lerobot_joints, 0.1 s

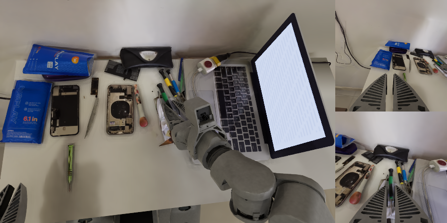R joints -77 -37 -25 -119 62 -54 -34, 584 -112 23, 70 23 -67, 30 -95 0, 18. L joints 143 4 -10 -154 -21 34 0, 387 240 95, 88 -8 -46, 1 -98 17, 17. Camera 369 -2 609, 32 -16 -93, -10 -99 13
{"right_j1.pos": -76.7, "right_j2.pos": -37.4, "right_j3.pos": -24.6, "right_j4.pos": -119.3, "right_j5.pos": 61.6, "right_j6.pos": -54.0, "right_j7.pos": -33.6, "right_grip.pos": 15, "left_j1.pos": 142.9, "left_j2.pos": 3.5, "left_j3.pos": -10.4, "left_j4.pos": -154.5, "left_j5.pos": -20.6, "left_j6.pos": 34.3, "left_j7.pos": -0.1, "left_grip.pos": 14}

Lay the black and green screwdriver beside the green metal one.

{"right_j1.pos": -76.6, "right_j2.pos": -37.9, "right_j3.pos": -24.8, "right_j4.pos": -119.1, "right_j5.pos": 61.2, "right_j6.pos": -53.7, "right_j7.pos": -32.8, "right_grip.pos": 0, "left_j1.pos": 142.9, "left_j2.pos": 3.5, "left_j3.pos": -10.4, "left_j4.pos": -154.5, "left_j5.pos": -20.6, "left_j6.pos": 34.3, "left_j7.pos": -0.1, "left_grip.pos": 15}
